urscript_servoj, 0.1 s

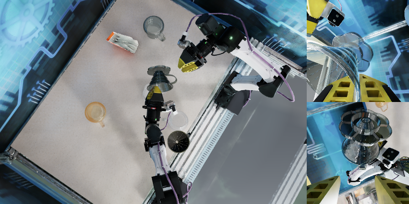R joints -5 68 75 -61 -72 53, 244 -168 357, 27 93 -25, -33 -16 -93, 47. L joints -44 96 41 69 17 110, 298 -56 277, 46 -86 22, 46 2 -89, 4. Camera 191 149 1394, 7 -14 -99, -84 -54 1
servoj([-0.0957, 1.1854, 1.3164, -1.0669, -1.2514, 0.9301]) # right
rq_move(125) # right
servoj([-0.7669, 1.6720, 0.7158, 1.1958, 0.3034, 1.9198]) # left
rq_move(243) # left

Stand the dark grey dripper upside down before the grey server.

servoj([-0.0945, 1.1940, 1.3106, -1.1003, -1.2588, 0.9242]) # right
rq_move(123) # right
servoj([-0.7661, 1.6541, 0.7114, 1.2114, 0.3074, 1.9265]) # left
rq_move(255) # left
